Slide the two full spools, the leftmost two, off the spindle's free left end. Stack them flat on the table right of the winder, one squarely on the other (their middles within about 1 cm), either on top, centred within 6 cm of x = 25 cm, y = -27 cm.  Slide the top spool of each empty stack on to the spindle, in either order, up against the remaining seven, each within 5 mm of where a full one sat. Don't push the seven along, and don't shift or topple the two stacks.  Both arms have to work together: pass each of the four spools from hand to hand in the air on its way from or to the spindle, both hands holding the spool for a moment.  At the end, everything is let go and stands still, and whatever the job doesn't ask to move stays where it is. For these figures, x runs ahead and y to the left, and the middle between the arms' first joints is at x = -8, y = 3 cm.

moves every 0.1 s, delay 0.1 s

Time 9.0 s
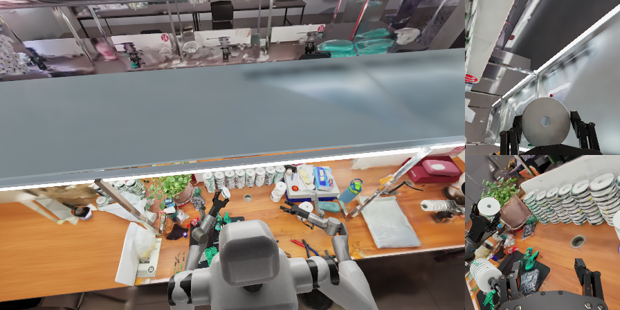C551 R557763373417514554551557565072e613741259 L481749385550470581444417504067e439764252

R411483530501490511500e474531550
R407476523501488508500e474525552
R409472517502487506500e475518553
R414471509503487504500e476512550
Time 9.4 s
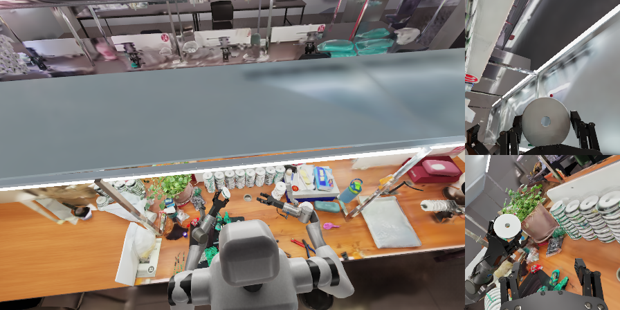C551 R523758383410503543535563570072e603752277 L481749385550470581444417504067e439764252

R424472503504487502500e479507545
R437475498504489500500e482503538
R453481497503492499500e487500529
R471488496502494499500e492499518
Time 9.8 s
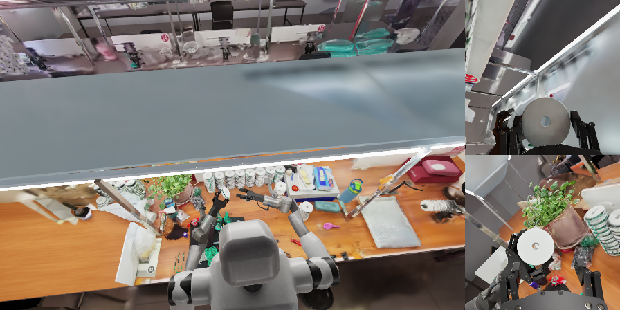C551 R495749384404500529523560576072e595755292 L481749385550470581444417504067e439764252

R487495498501497500500e496500508
R496499499
R497499498
R497499498
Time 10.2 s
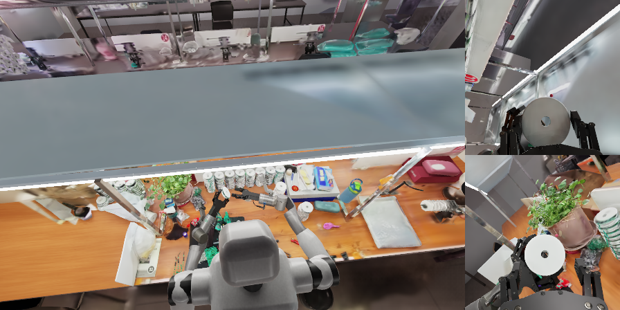C551 R491747383403500526521559578072e593755296 L481749385550470581444417504067e439764252

R498499498
R498499498
R498499499
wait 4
R497501500 L503499500
R494503499 L506498500
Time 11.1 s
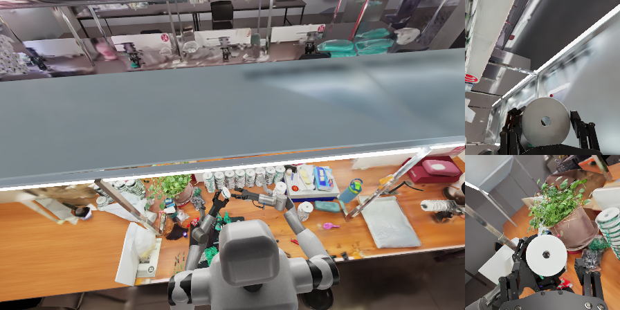C551 R490747383403500525520559578072e592755296 L481750385550470581444417504067e439764252

R495502500 L506497500
R495502501 L506498500
R494501502 L506499499
R494501502 L506499498
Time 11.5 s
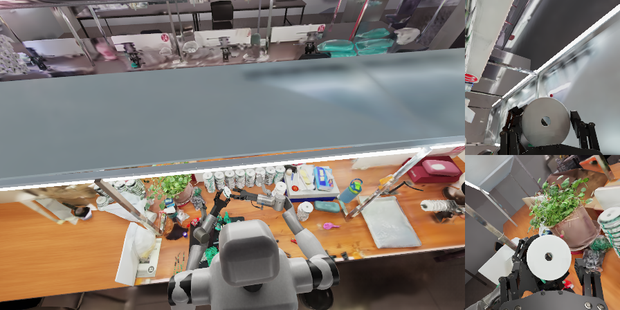C551 R488747382403500525520559578072e591756296 L483749385550470582444417504067e440764252

R495501503 L505499498
R496500503 L505500498
R496500502 L505501498
R496500502 L505501497
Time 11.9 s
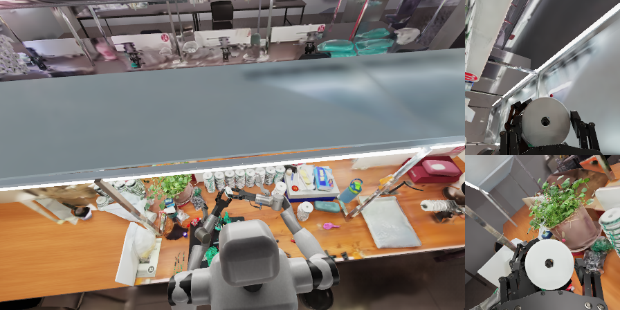C551 R486747383403500525520559578072e590756297 L485748385550470581444417504067e441764252

R497500501500500500482 L502501498
R499500501500500500482
R500500500500500500487
R500500500500500500489
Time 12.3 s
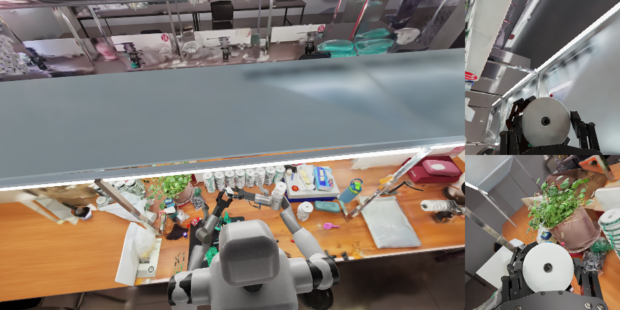C551 R485747384403500525520559578067e589756298 L486748384550470581444417504067e441764251

R500500500500500500489
R500500500500500500489
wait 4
L501501500499500500514
L501501500499500500506
hold
hold
